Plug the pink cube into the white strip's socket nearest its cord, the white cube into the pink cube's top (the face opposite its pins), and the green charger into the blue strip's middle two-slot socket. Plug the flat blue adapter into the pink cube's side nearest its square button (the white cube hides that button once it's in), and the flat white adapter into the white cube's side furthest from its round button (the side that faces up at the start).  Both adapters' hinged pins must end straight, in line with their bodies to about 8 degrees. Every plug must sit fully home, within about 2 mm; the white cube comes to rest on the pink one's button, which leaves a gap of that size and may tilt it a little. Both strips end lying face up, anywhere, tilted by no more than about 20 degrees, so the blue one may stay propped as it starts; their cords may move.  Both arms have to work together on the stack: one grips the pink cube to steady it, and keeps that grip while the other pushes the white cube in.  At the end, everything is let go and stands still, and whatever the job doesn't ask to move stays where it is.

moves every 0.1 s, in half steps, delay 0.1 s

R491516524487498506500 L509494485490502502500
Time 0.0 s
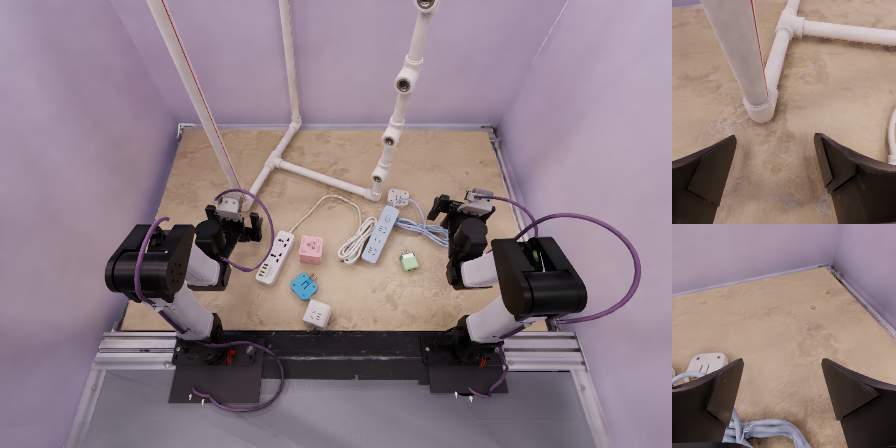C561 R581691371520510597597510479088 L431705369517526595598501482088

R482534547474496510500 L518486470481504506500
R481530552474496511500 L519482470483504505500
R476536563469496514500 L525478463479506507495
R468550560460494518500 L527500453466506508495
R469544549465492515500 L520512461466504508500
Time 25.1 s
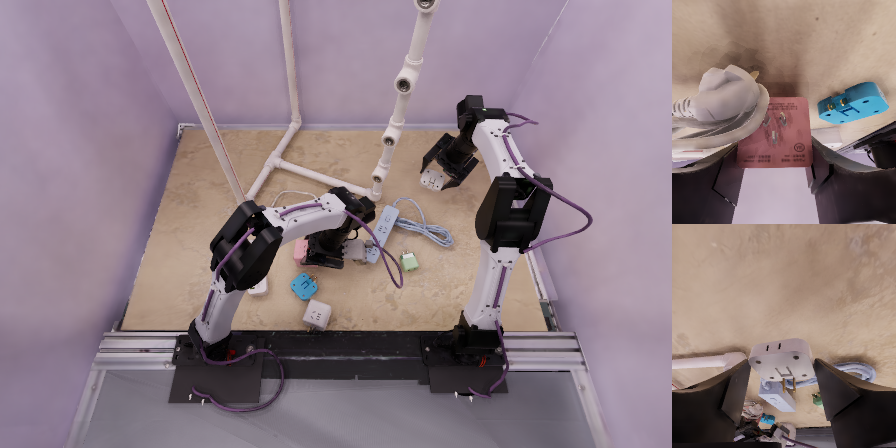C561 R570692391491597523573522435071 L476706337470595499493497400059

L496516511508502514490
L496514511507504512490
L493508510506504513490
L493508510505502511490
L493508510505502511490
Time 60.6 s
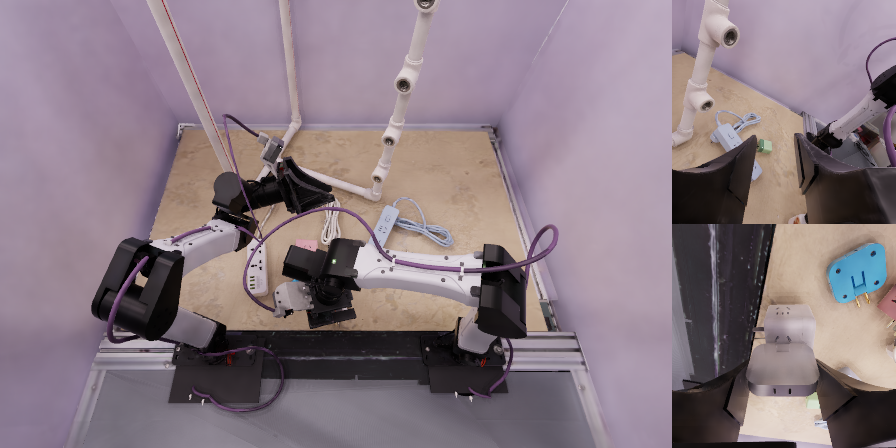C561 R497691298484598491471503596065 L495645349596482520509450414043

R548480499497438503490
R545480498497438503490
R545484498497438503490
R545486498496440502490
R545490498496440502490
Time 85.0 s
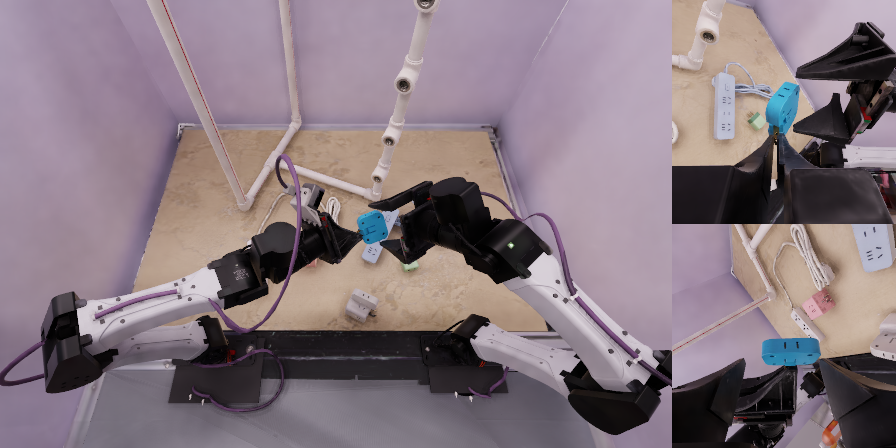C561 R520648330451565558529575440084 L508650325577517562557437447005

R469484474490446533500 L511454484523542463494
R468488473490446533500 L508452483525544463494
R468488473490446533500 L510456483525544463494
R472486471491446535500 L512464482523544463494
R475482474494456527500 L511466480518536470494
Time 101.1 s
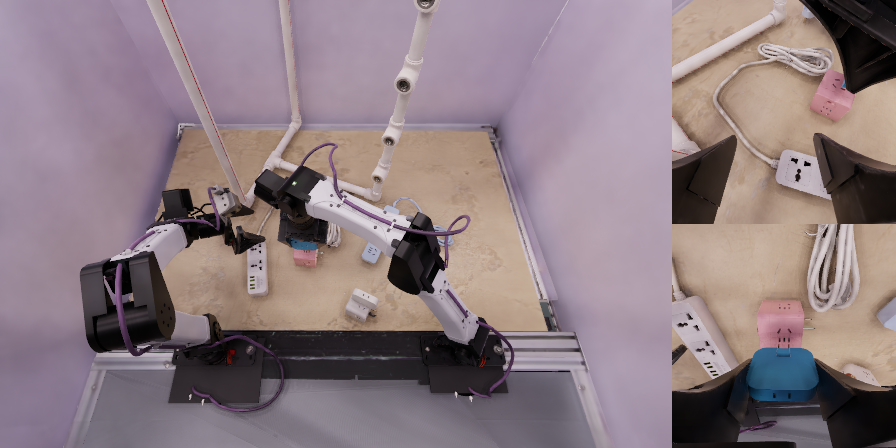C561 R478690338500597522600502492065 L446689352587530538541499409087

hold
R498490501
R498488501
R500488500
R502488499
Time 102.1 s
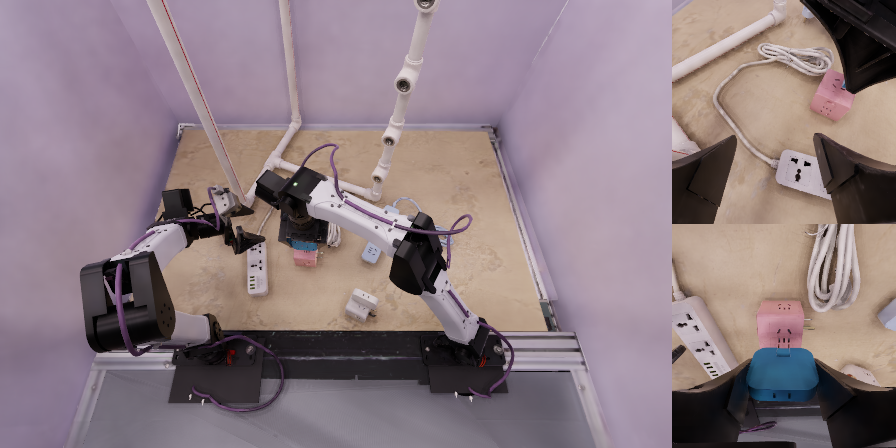C561 R478690338499597523600502492065 L446689352587530538541499409087

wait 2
R501504502
R502508504
R502510504
R502512504
R501512502
R498510501
R496506502
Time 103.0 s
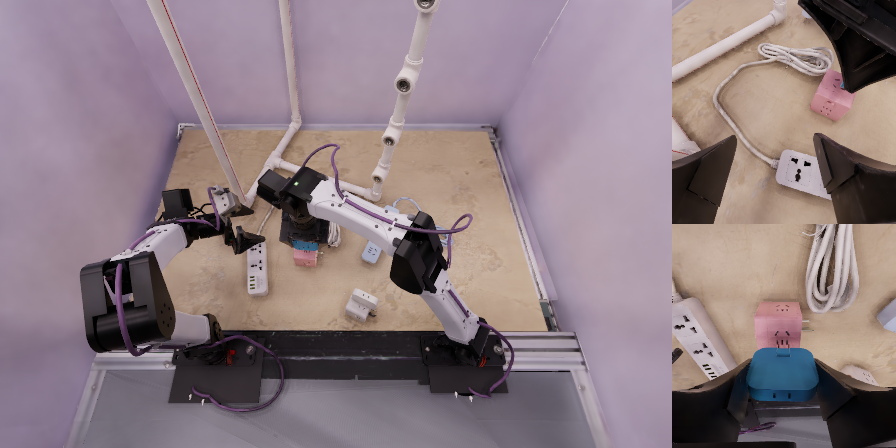C561 R478691339500598522600502491065 L446689352587530539541499409087

R496504502
R496504502
R498504501
R498504501
R500504500
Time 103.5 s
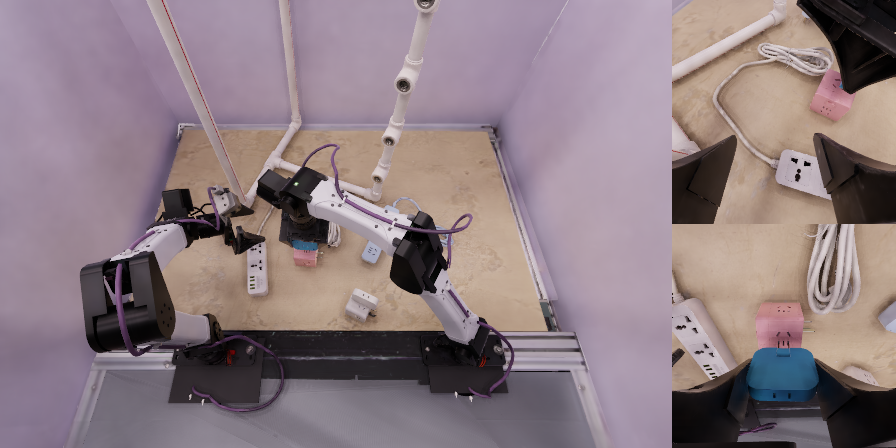C561 R478691339499597522600503491065 L446689352587530538541499409087

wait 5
R500504500
R500504500
R500506500
R500506500
R500506500
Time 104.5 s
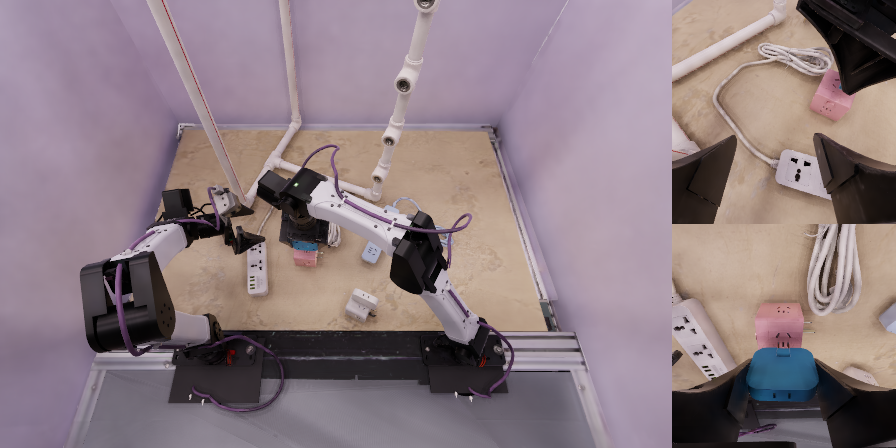C561 R478692339500598522600502492065 L446689352587530538541499409087

R498504501
R498506501
R498506501
R500506500
hold
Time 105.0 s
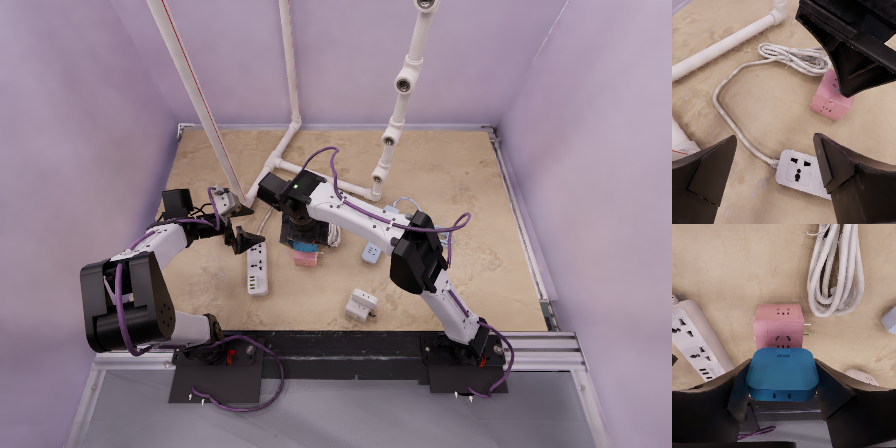C561 R478694339500598522600502492065 L446689352587530538541499409087

hold
R498494501
R498494501
R498494501
R498494501
R498494501
R498494501
R498494501
R498494501
R498494501
R500494500
R498494501
R498494501
R498494501
R500496500
hold
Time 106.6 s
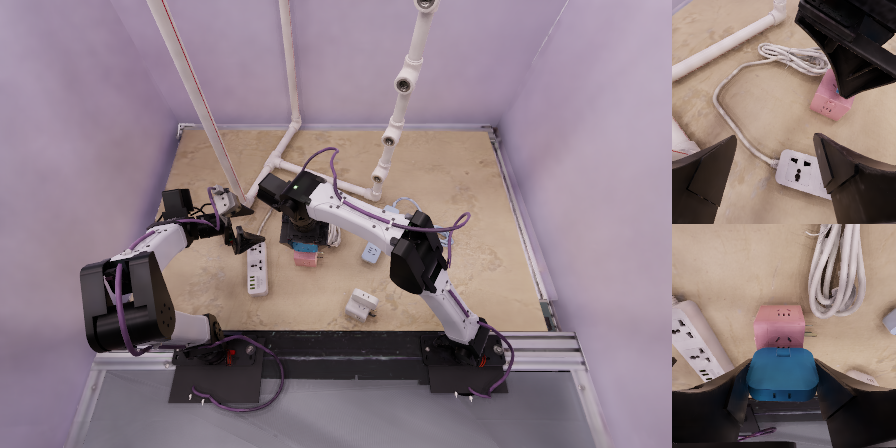C561 R478694339500598522600502492065 L446689352587530538541499409087

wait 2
R503510497
R504524494501500497490
R506532493
R508538492499500494490
R508542494498500490490
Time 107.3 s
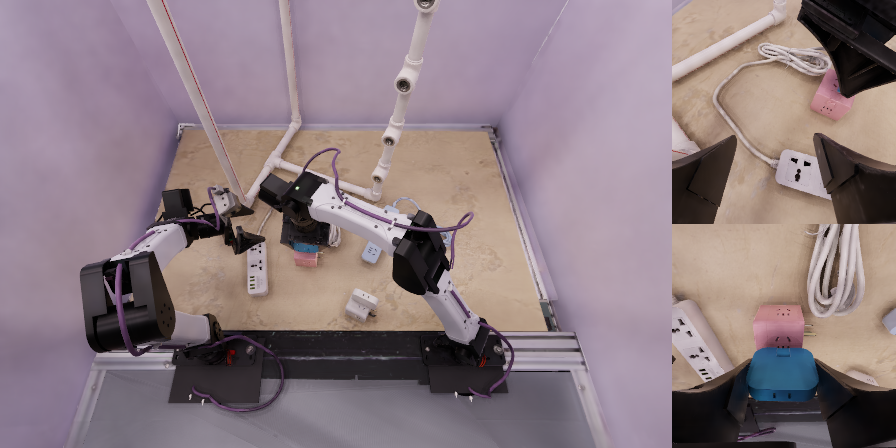C561 R479695338499597523600503492065 L446689352587530538541499409087

R512546493495500489490
R516558491494500485490
R521568488492500482490
R522574486491500480490
R523574488491500480490
R526580484490500478490
R528584483488500477490
R529590483487500475490
R533594481487500475490
R534600478486500473490
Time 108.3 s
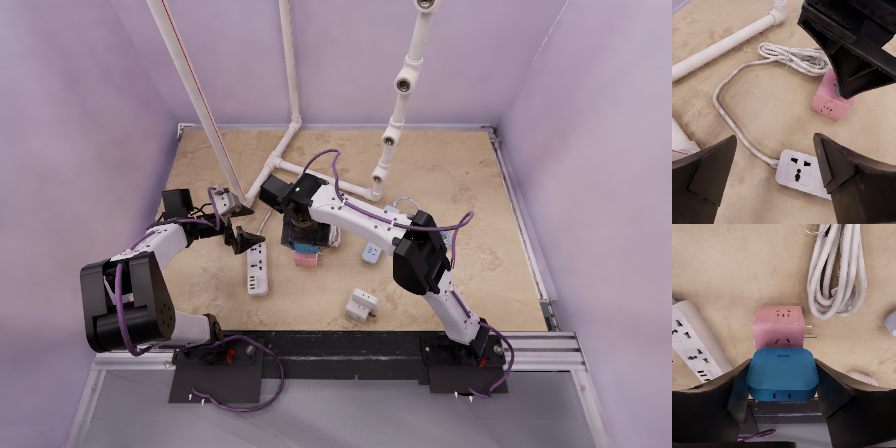C561 R479695338499597523600503492065 L446689352587530538541499409087

R534600478485500472490
R531592482486500473490
R531592482486500473490
R531592482486500473490
R530590480486500473490
R530592480486500473490
R530592480486500473490
R530592480486500473490
R530592480486500473490
R530592480486500473490
R531592482486500473490
R522564486492500482490
R512538493495500489490
R507520495498500495490
R504504498499500498490
R503504497499500498524 L521510488500514504500
R503506497498500496524 L541518475500528509500
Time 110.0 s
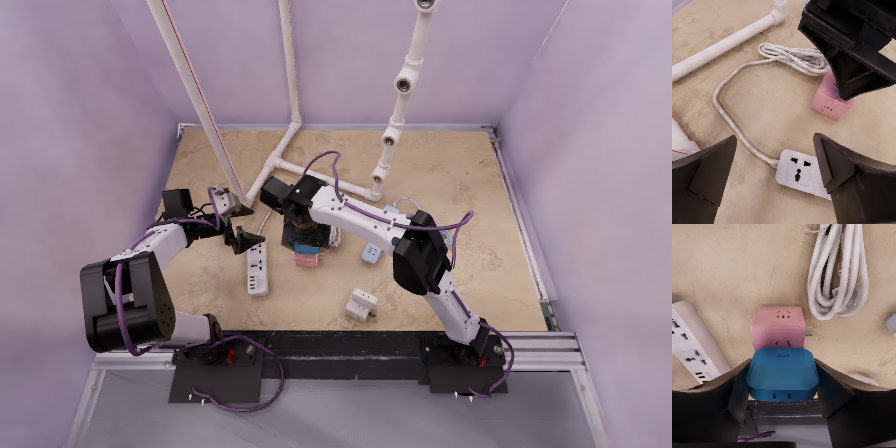C561 R479696338499597522600503492065 L446689352587530538541499409087

R504476489498500496522 L559526465499540513500
R505448482 L568528466500548515500
R503448483 L549520476501536513500
R525448482501498497500 L544520476501534513500
R544452476505494496500 L545520473501534513500
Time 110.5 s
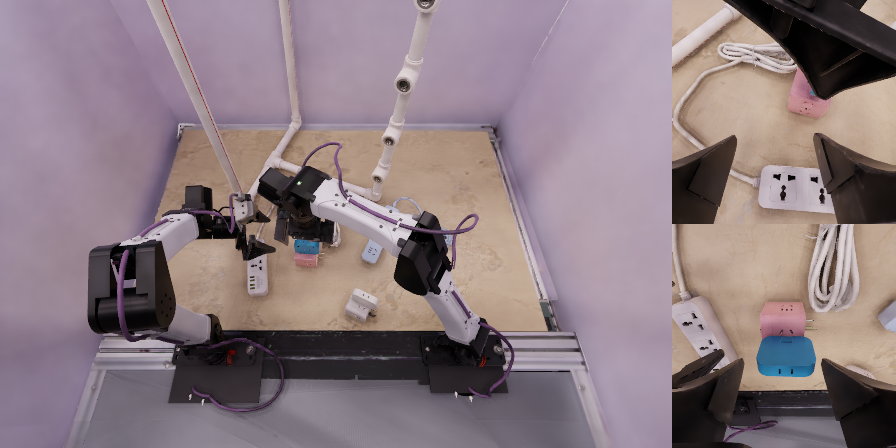C561 R478688339496597524599506492087 L455694346591537519520499402087

R549458476505494496500 L543516479502532510500
R564460482510490498493 L543518479500532511500
R573470492516488497493 L539518480500530509500
R583482496518486496495 L544516481500532511500
R559490509517488499500 L535512485501526506500
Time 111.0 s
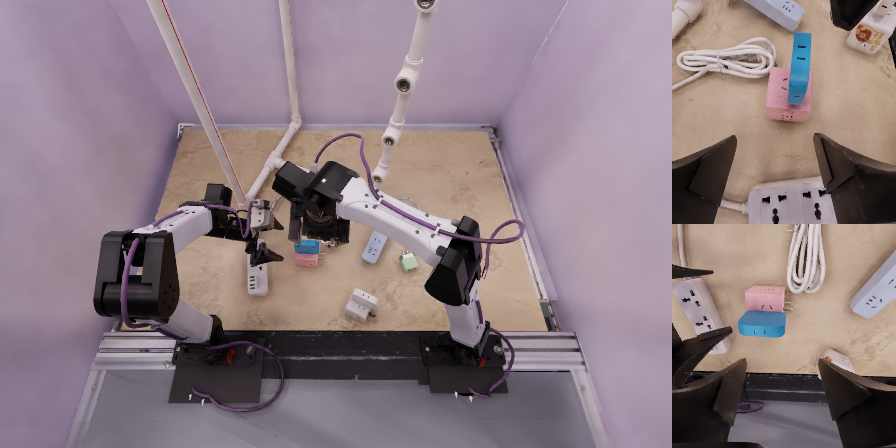C561 R489676333493596528600508497081 L463697341591542501502500400087

R557496516522488501494 L520508491502516504500
R562508516525488502494 L508502499501508502500
R580520508528486499500 L506500504
R560514513524490500500 L506500504
R554512518528490503495 L507498506
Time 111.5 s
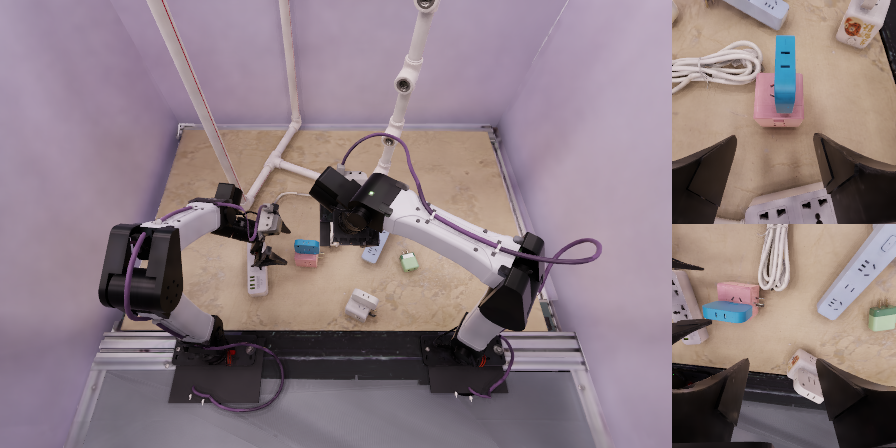C561 R504672330488592537599511505075 L466699339589545495494500400087

R553524516529490500495 L506500504
R573542507529490496500 L505500502
R557536510524492496500
R552530514528494499500
R552536514528494499500
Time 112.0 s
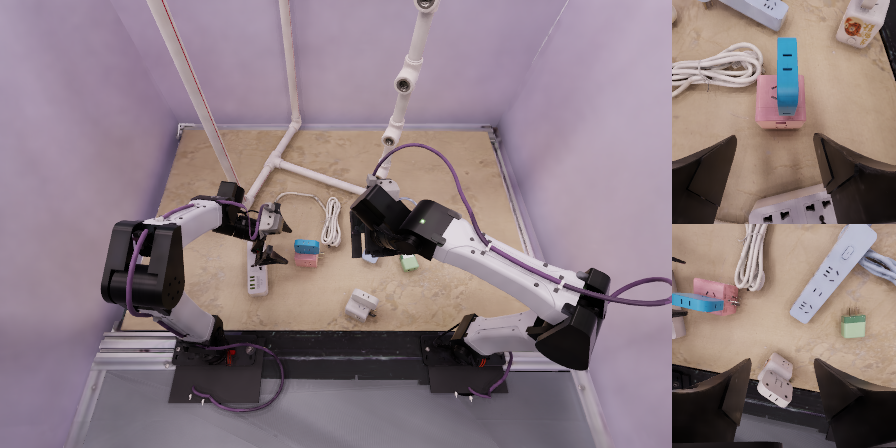C561 R518672328481585550598514513071 L466699339589545493492500400087

R568554505528494494500
R554544509524496494500
R549544511526494495495
R548552514529496496495
R562570507529496492500
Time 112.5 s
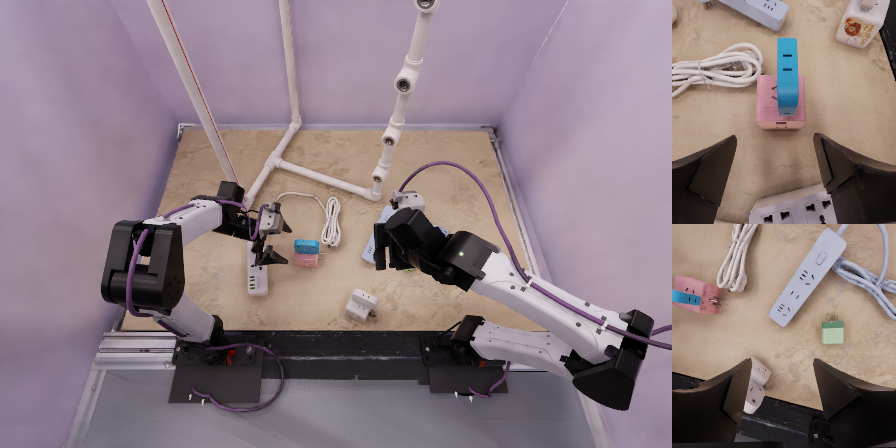C561 R530677325478576561597513520068 L466699340589545493492500400087

R549556511524498494500
R540552517525498493500
R537560519525498493500
R546580510526498490500
R541570508522500490500
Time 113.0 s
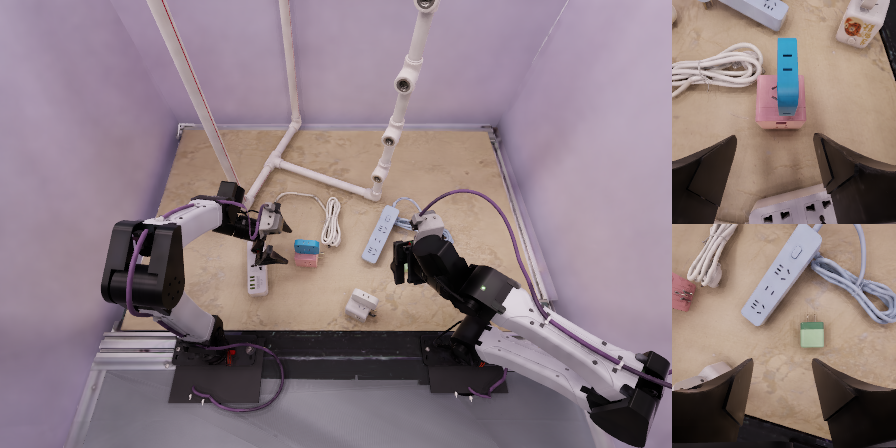C561 R541687323477567571597509524066 L466699340589545493492500400087

R531550515524500494500
R521540519519502494500
R524550515516502491500
R523546512512502493500
R520540511512502493500
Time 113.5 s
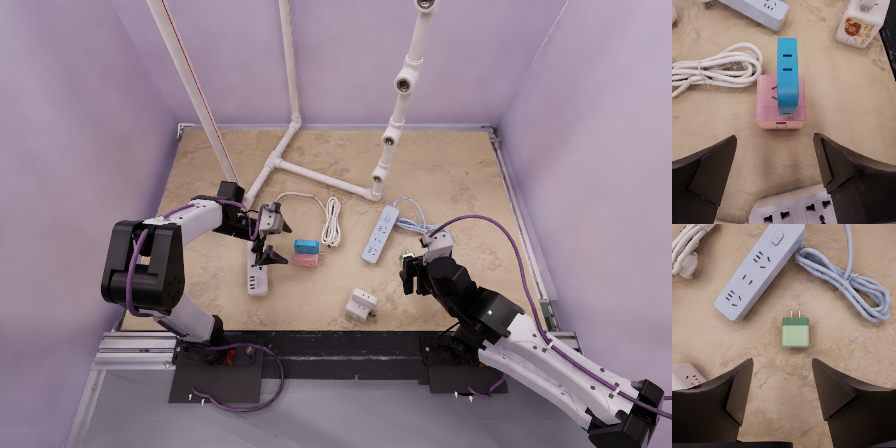C561 R548696323476558578597505526066 L466699340589545493492500400087

R516532511510502493500
R512532508508502494500
R512532508506502493500
R514532507504502494500
R514532507504502494500
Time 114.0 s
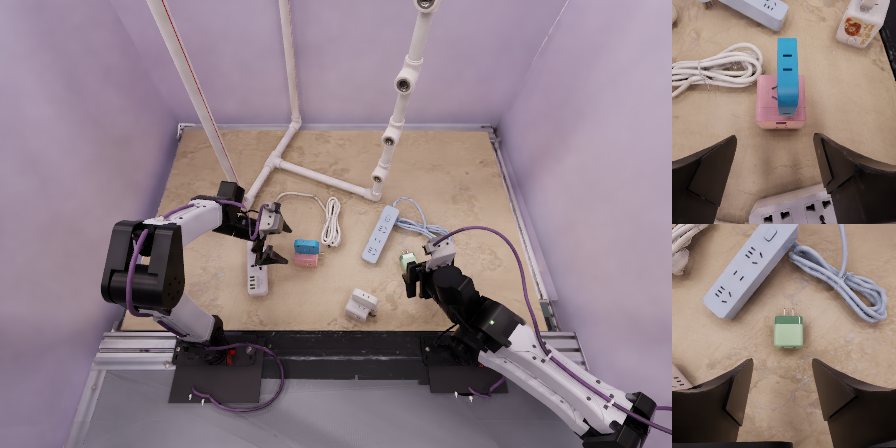C561 R550699323476553581596503526066 L466699340589545493492500400087

R511530506504502494500
R504526505
R502522504
R501520506
R500520504
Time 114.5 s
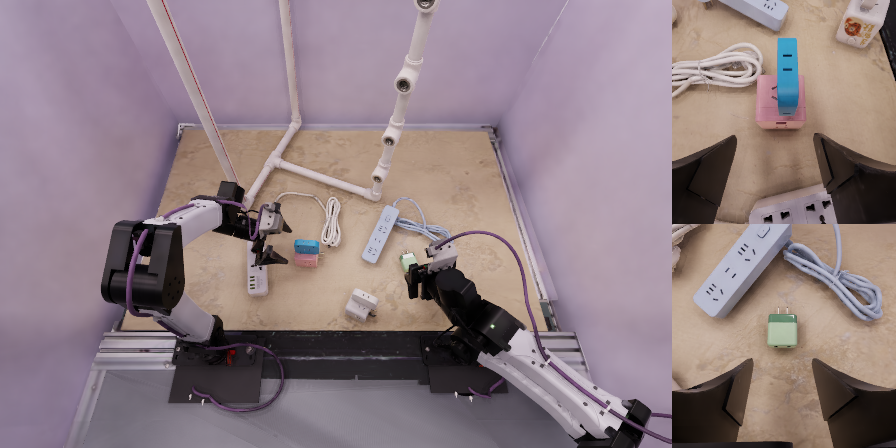C561 R552701323477551583597502526066 L466699340589545493492500400087

R500520504
R502518504
R502510504
R500502504
hold
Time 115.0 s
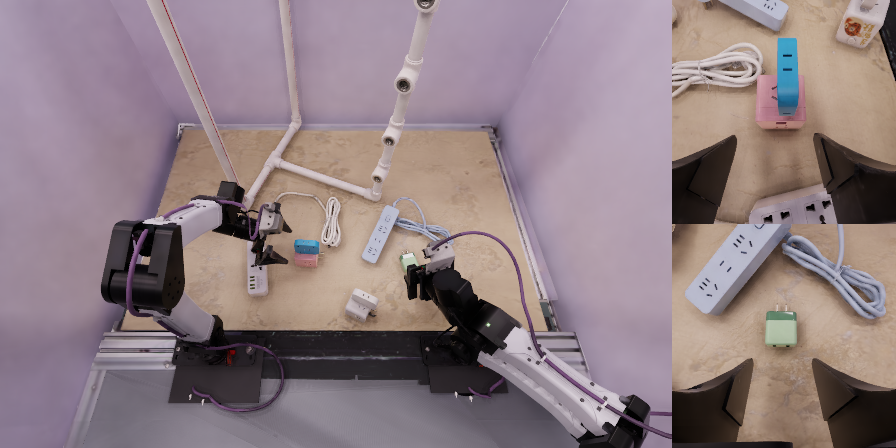C561 R552703324478553582597500526066 L466699340589545493492500400087

hold
hold
R501502497
R501504497
R501504497
R501504497
R501502497
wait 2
R499508507 L510506498
R498516514 L517514495
R494520520498502501500 L525522493498500496500
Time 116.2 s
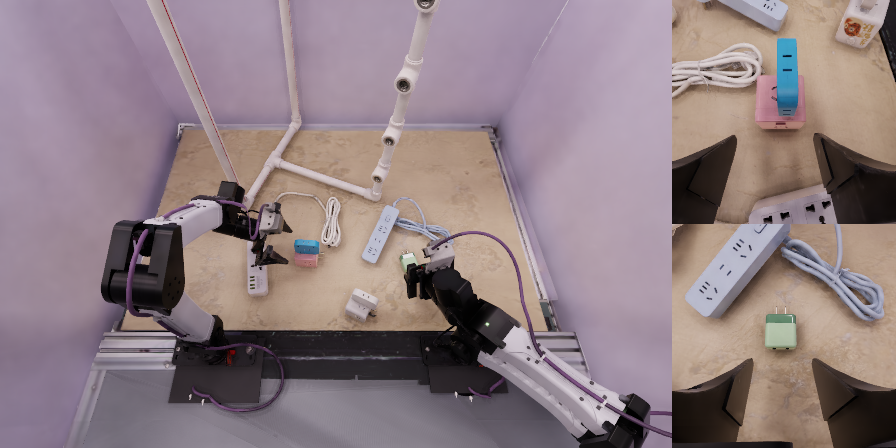C561 R552704324480553583597499524066 L467698340589545493492501400087

R487518525 L525528491
R478506529505498507500 L524532489497496497500
R475500533509496509500 L526530490498496496500
R475496533509496511500 L528528494498496496500
R476494535509496511500 L527526497498496496500
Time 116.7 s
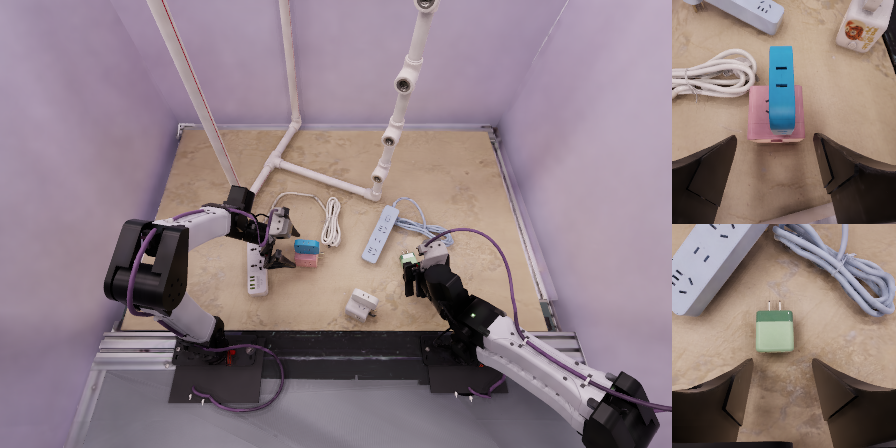C561 R553711327484557581597496522066 L473703337590544492491500400087

R477488528509494511500 L520520500
R476488526509494511500 L517520499
R479488522509494511500 L515518500
R481492521508494508500 L516520497
R484494518505496507500 L512520497
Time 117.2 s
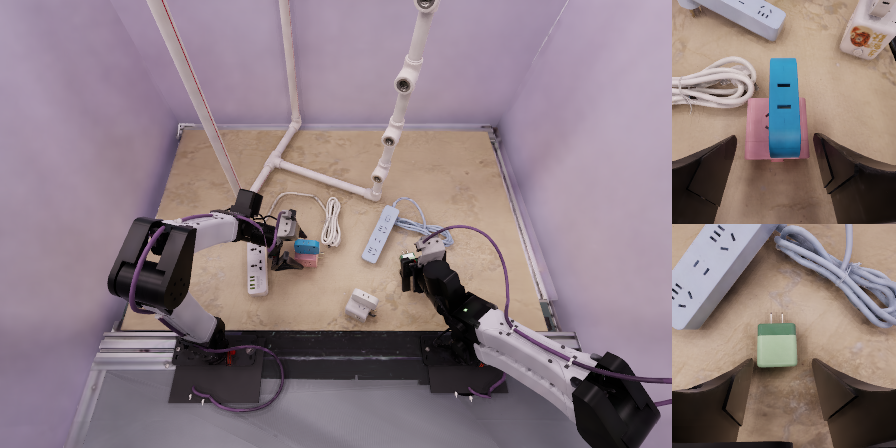C561 R551712330483555582598498522066 L477705338590542492491500400087

R485494520505494507500 L505516496
R487498519505496507500 L499514498
R487500519504496505500 L497514497
R486500513504494505500 L496514495
R490500507502494504500 L495514493
